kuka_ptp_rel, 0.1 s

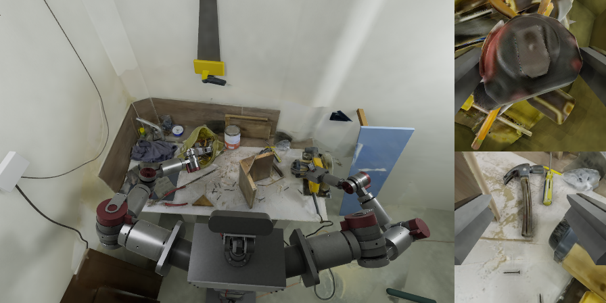R joints 115 -34 -106 -97 67 52 -4, 501 -334 224, 62 44 -65, 57 -82 0, 59. L joints 26 81 4 -38 -47 40 -81, 666 243 86, 57 -5 -82, 14 -98 15, 72. Camera -183 17 1441, 53 4 -85, 6 -100 -1

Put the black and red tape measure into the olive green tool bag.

R: GRIP(60.3)
L: PTP_REL {A1 0.05, A2 0.24, A3 0.06, A4 0.45, A5 -0.28, A6 -0.11, A7 0.20}
L: GRIP(60.0)
